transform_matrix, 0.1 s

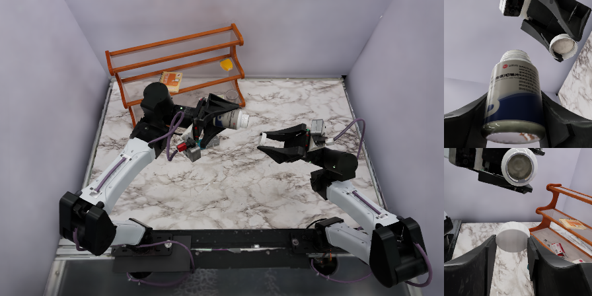R 216 -83 337, 19 91 36, 96 -25 13, 39. L 252 6 403, -23 -97 3, -18 2 -98, 49. Camera -155 47 962, 49 -2 -87, -1 -100 1
right matrix: -0.206 0.960 0.192 0.216 -0.325 -0.252 0.912 -0.083 0.923 0.126 0.364 0.337; gripper: 0.039
left matrix: -0.956 -0.180 -0.231 0.252 0.232 0.016 -0.973 0.006 0.179 -0.984 0.026 0.403; gripper: 0.049

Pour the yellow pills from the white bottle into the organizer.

right matrix: -0.125 0.965 0.229 0.227 -0.276 -0.256 0.926 -0.084 0.953 0.052 0.299 0.309; gripper: 0.025
left matrix: -0.920 -0.310 -0.238 0.260 0.223 0.085 -0.971 0.000 0.322 -0.947 -0.010 0.355; gripper: 0.035
